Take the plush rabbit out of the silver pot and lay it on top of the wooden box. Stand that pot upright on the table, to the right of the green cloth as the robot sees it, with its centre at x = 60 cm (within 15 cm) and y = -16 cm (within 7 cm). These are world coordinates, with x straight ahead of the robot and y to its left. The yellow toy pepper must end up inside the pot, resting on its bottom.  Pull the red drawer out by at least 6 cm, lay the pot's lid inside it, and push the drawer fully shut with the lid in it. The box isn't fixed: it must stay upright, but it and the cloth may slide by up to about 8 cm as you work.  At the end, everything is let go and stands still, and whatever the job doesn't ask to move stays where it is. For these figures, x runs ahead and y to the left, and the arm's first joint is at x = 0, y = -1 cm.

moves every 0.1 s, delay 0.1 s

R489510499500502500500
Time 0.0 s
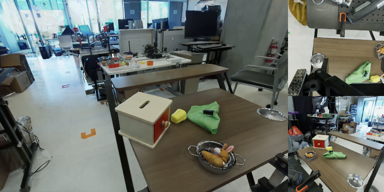C527 R634492323489599492411487455089e643394212

R478519499500504500500
R459535498500514499494
R444547497499523498494
R434555496499531497490
R432558495499535497495
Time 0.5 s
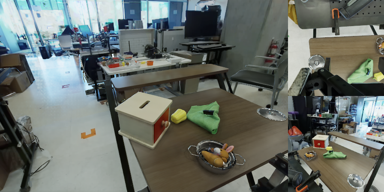C527 R620503322490599494405489472082e640394216

R432558495499538497491
R434558496499539497495
R435557497498539497491
R435558497498539497494
R434559498498540497490
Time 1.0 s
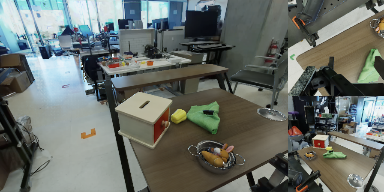C527 R595524320493600498402493520067e631393228

R433560498498540497495
R433561498498540498491
R432561500498539497495
R432561503498539497489
R431562504498539496494
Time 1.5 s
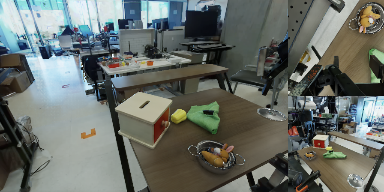C527 R571545317496600500424496565056e617397248

R433564505498538496490
R436566506498536496500
R454561508499527497500
R470556510500518497500
R486539511501510498500
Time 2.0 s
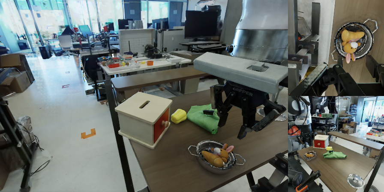C527 R550566315499600499455501589046e600408263

R495523511501505498500
R498509510501503499500
R498502508
R498499506
R498500504
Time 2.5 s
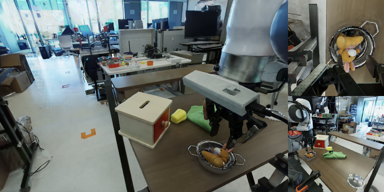C527 R549571317499600499459500591046e594414268

R499501503
hold
hold
hold
hold
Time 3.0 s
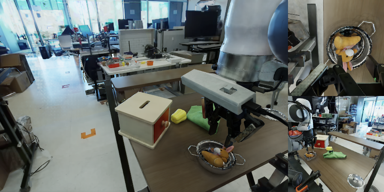C527 R548571318500600500459500591046e594414268

hold
hold
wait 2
R500511497500496499500
R499523495500493499500
R499528495500493500500
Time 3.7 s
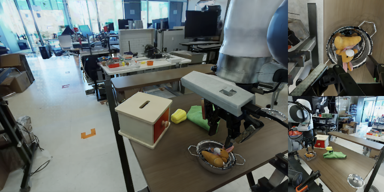C527 R549573317501600500457501590046e593416269

R498529498500495501500
R498526502500496501500
R497522504501497502500
R497519505501497502500
R497518504501498502500
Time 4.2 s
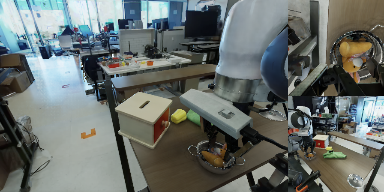C527 R549583316502600499455502589046e589421272

R498513504
R498508503
R498504503
R499502503
R499501503
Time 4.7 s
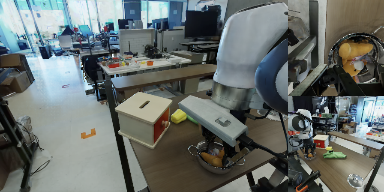C527 R548586316502600499455502589046e588424274

R499501502
R499501501501498501460
R500501500500499501460
R500500500500500501460
R501500499500500500460
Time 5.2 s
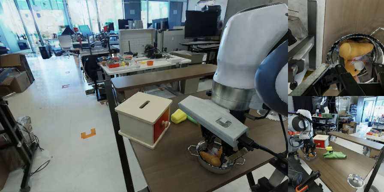C527 R548586317501600500453500588040e587424274

R501500499500500500460
R501500499500501500460
hold
hold
hold
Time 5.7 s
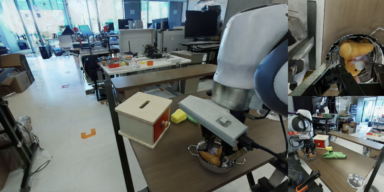C527 R548586317500600500454500589040e588423273

hold
R500486498
R500471499
R497446501
R494424503
R480417511499501499490
R468418519499502499490
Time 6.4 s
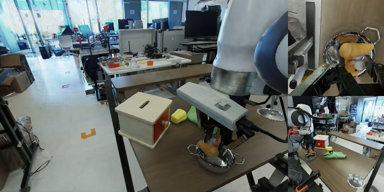C527 R544572320499600501454499589040e590418269

R454435528498504499490
R443454537498505499490
R435471543498507498490
R431482547499508498490
R428488551499508498490
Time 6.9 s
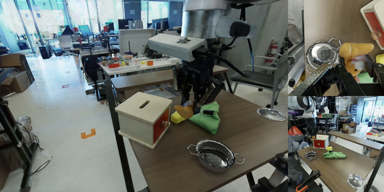C527 R525551331498600501457499590040e591415265

R427491553499508497490
R426494555498508497490
R425496557499508498490
R441515547499507498490
R456532538499506498490
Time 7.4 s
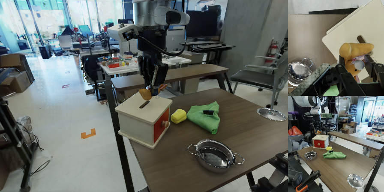C527 R499548347498600500463499593040e580430272

R475538526499505498490
R487535518500504498490
R493519513500504498490
R495505511500504499490
R497499508500504499490
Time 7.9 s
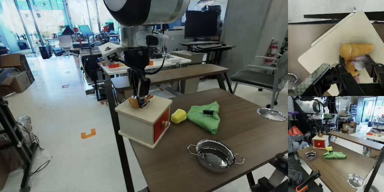C527 R493559352499600500464500593040e574444276

R499500506500504498490
R500499506500504498490
R501499505500504498490
R501499505500503498520
R501499504500502499520
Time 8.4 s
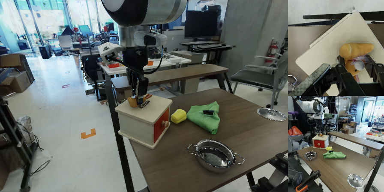C527 R493559353500600499466500594040e573446277

R500499503500501499520
R500499502500500500514
hold
R501498500
R501498500
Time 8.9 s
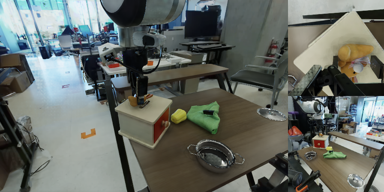C527 R493559354500600499467501595060e573447277

R501498500
R501498500
R501499499
R501499499
R501499499
R502499499
R502499499
R502499499
hold
hold
hold
R501499499
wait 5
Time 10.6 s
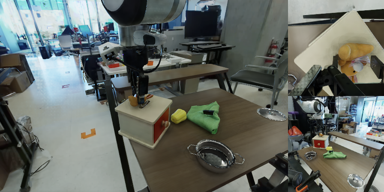C527 R493559354500600499467501594060e573446277

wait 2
R499486500
R499471500
R514457493500501500495
R531449484500502499495
R555464472499504498490
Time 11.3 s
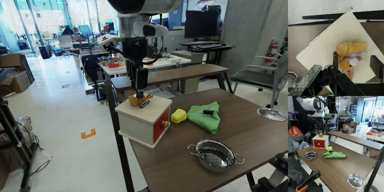C527 R494550354499600500467499594055e576439275

R573482464499506498494
R584498459500507499488
R588507455500508500493
R587512454500508500488
R584513455500508501494
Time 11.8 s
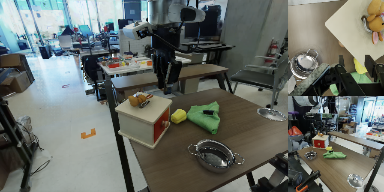C527 R520548342501600499473501596041e586420268

R574522461500508501491
R564531467501507502500
R547544476501506502495
R533553484500505502500
R518552494500504502500
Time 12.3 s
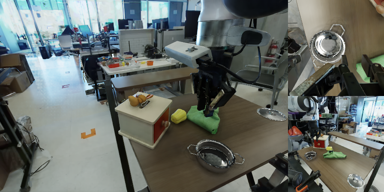C527 R544561328502600499478501598030e593413265

R507549502501504502500
R499535507501503502500
R496521509501503501500
R494510510
R493504512501503502500
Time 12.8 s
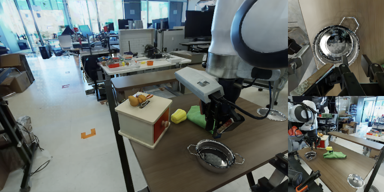C527 R547573326502600499479501598030e590418269

R493503512501503502500
R494503512500503502500
R495504510
R497505507
R499504504
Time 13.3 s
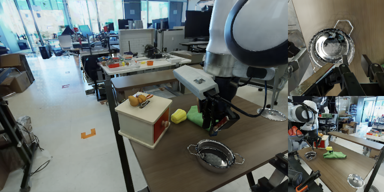C527 R545573328500600500481500598030e589419269

R501503501
hold
hold
R500498499
R500498499
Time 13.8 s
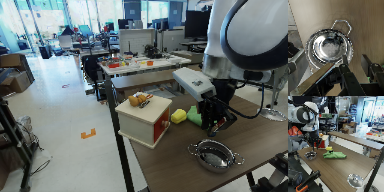C527 R545574329500600499481501598030e588420270

R500498499
R500498499
R501498499
R501498499
R501498499
R501498499
R501498499
R501498499
R501498499
R501498499
R501499498
R501499498
R501500498
hold
R501510499
R500521501
R500528501
R498534503
